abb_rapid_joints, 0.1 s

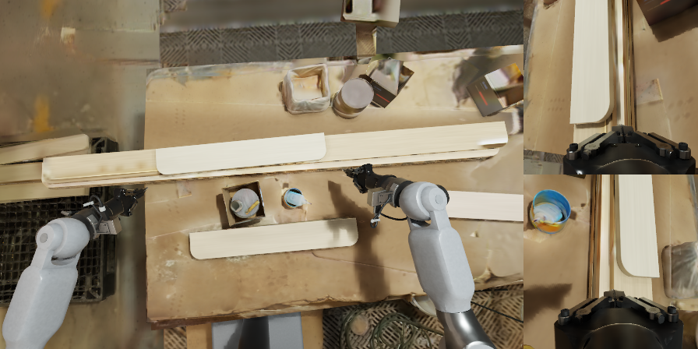R joints -140 -30 108 68 23 5 -61, 653 -358 158, 43 35 -83, 88 3 47, 0. L joints 136 29 -105 -80 -26 8 55, 638 308 159, 45 -33 -83, -88 -1 -48, 0. Camera 522 -72 1088, 14 -1 -99, -7 -100 0
T_ROB_R: MoveAbsJ [-139.6,-29.5,107.7,68.1,22.8,4.9,-61.1], vmax, fine, tool0;
T_ROB_R: g_MoveTo 0.0;
T_ROB_L: MoveAbsJ [136.1,28.5,-104.8,-80.4,-25.6,7.6,55.3], vmax, fine, tool0;
T_ROB_L: g_MoveTo 0.0;

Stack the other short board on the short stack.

T_ROB_R: MoveAbsJ [-142.4,-39.8,107.9,53.6,24.4,8.5,-61.0], vmax, fine, tool0;
T_ROB_L: MoveAbsJ [139.1,37.4,-104.8,-64.9,-27.0,1.8,56.2], vmax, fine, tool0;
